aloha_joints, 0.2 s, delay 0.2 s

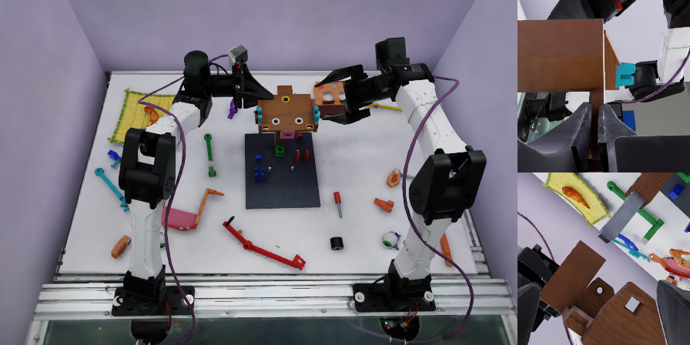R joints 5 111 108 -54 -33 78, 451 -136 234, 39 59 -71, -75 -24 -62, 81. L joints -15 126 97 32 75 -90, 446 11 260, 1 -100 1, -4 1 100, 8. Camera -164 54 954, 49 -2 -87, -2 -100 1
[-0.256, 2.197, 1.690, 0.560, 1.305, -1.569, 0.10, 0.095, 1.929, 1.880, -0.939, -0.577, 1.367, 0.99]

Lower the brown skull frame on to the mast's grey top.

[-0.260, 2.195, 1.675, 0.542, 1.292, -1.584, 0.00, 0.095, 1.929, 1.880, -0.939, -0.577, 1.367, 1.00]
